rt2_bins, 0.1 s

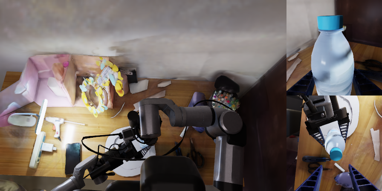R 295 14 290, 0 4 -100, 97 26 1, 52. L 300 10 164, 51 -86 -4, -86 -51 0, 62. Camera 61 53 1311, 38 -1 -93, 1 -100 2

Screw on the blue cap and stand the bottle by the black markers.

0 127 129 127 128 129 129 127 128 128 128 128 128 128 202
